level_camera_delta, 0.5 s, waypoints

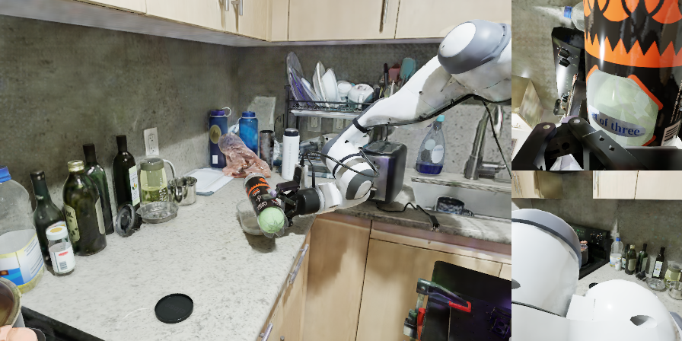R 21 370 768, -92 1 -40, -8 98 19, 74. Camera 483, 0 32 95, 100 -1 0

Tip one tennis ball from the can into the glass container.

R502497501500500501460
